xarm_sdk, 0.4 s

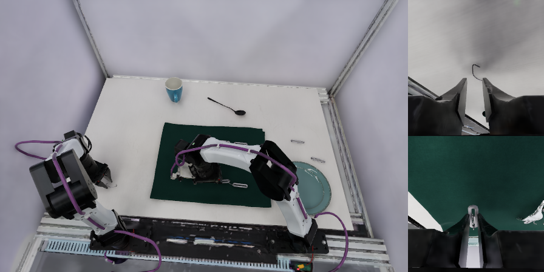R 215 -34 40, 1 -18 -98, 100 -2 1, 12. L 202 400 28, -1 0 -100, 92 -39 -1, 24. Camera -162 28 930, 55 0 -84, 1 -100 1
right.set_servo_cartesian([214.7, -34.3, 40.2, 179.2, 10.5, 88.7])
right.set_gripper_position(121)
left.set_servo_cartesian([201.5, 399.6, 28.4, -179.6, 0.4, 67.1])
left.set_gripper_position(238)

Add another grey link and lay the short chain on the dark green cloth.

right.set_servo_cartesian([216.3, -14.3, 26.6, 178.7, 10.2, 87.3])
right.set_gripper_position(51)
left.set_servo_cartesian([201.7, 399.7, 28.5, -179.6, 0.4, 67.1])
left.set_gripper_position(241)
